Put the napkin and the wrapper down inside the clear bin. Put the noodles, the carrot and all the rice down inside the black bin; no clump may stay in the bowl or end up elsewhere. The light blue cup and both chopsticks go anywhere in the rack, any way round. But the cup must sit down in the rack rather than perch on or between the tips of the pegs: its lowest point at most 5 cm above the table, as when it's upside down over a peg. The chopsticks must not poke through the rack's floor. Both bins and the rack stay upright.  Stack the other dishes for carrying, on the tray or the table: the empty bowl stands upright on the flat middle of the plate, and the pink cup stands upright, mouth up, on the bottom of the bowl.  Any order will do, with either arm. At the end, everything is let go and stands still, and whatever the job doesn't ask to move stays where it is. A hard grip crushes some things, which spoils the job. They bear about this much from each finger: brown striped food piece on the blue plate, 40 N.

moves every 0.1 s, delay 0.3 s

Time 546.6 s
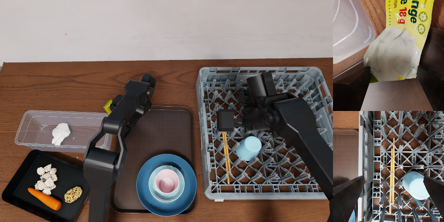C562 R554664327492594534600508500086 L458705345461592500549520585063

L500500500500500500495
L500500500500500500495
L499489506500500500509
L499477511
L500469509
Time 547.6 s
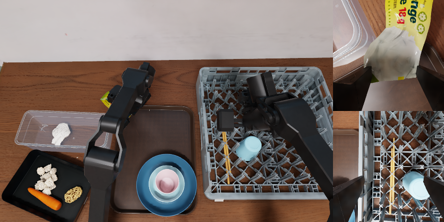C562 R554664327492594534600508500086 L458692349461592500548520585060

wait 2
L500487499503500499500
L500475499505500499500
L498456499509499497500
L497446497510498495500
L487446489507492485500
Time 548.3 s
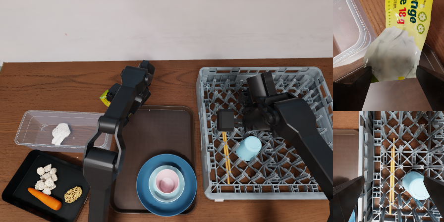C562 R554664327492594534600508500086 L458688349462593503549517586060

L476453483504486476500
L468473478499480469500
L465489476496477467500
L466503478497476467500
L468509479499476468500
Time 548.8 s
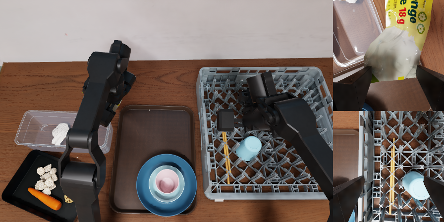C562 R554664327492594534600508500086 L449665343488599509533496594060

L475527484499481475500
L481542489498485480500
L491554495497492489500
L497558500497497495500
L501548502497500499500
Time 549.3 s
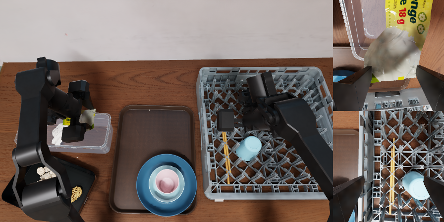C562 R554664327492594534600508500086 L435674334533594510492493599060

L499535501
L500517501500500500514
L500507500500500500510
hold
hold
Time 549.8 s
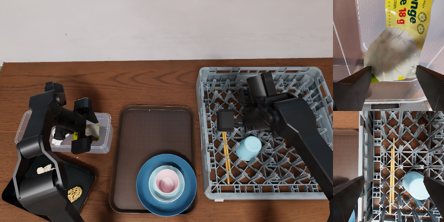C562 R554664327492594534600508500086 L434695333538592508489496599067

hold
hold
hold
hold
hold
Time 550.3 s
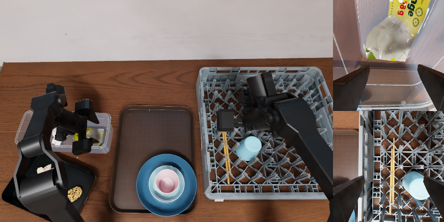C562 R554664327492594534600508500086 L434695333537592508489496599070

hold
L500488500
L501476499
L501460496502504504500
L501451491505509508500
L501455483510517517508
L501463478513523523508
L502470476513525525509
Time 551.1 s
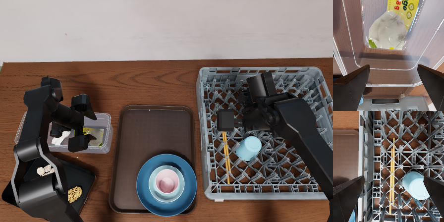C562 R554664327492594534600508500086 L434680332533594509494493600070

L501471477513524525500
L501478482510519520505
L501483487507514515500
L501492492503506508500
L501498497501502502500
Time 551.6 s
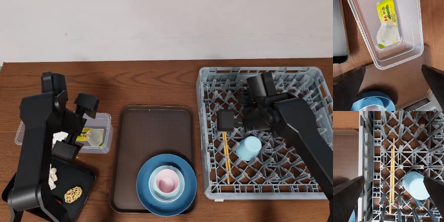C562 R554664327492594534600508500086 L435664322501597523541479589083

hold
hold
hold
hold
hold
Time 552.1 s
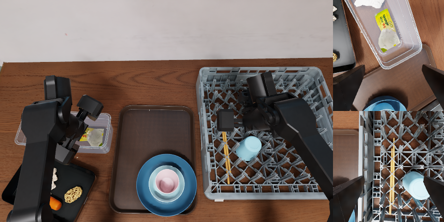C562 R554664327492594534600508500086 L435662320496597525546479586084

hold
hold
hold
hold
hold
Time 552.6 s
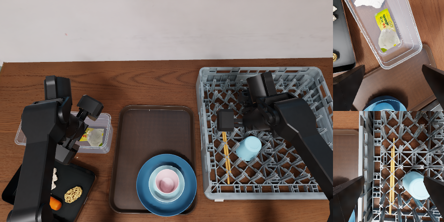C562 R554664327492594534600508500086 L435662320496597525546479586084

hold
hold
hold
hold
hold
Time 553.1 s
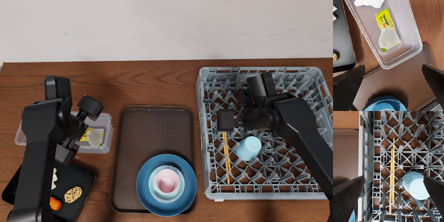C562 R554664327492594534600508500086 L435662320496597525546479586084

done
